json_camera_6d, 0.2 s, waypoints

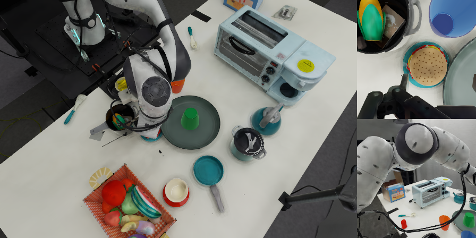R -97 9 865, -13 22 97, 86 -45 22, 87. Camera 880, 1 -45 -89
{"arm": {"position": [-0.097, 0.009, 0.865], "rotation": [-0.487, -0.865, 0.124, 0.863, -0.454, 0.221], "gripper": 0.087}}

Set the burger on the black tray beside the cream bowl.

{"arm": {"position": [-0.112, -0.002, 0.858], "rotation": [-0.536, -0.835, 0.126, 0.831, -0.495, 0.255], "gripper": 0.088}}
